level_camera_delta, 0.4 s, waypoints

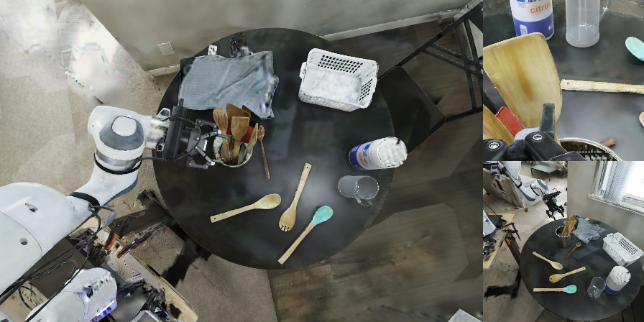R -53 702 90, 90 41 -17, -21 6 -98, 72. Camera 1005, 0 100 8, 100 0 0

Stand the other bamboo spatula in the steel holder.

R483469482496501498501
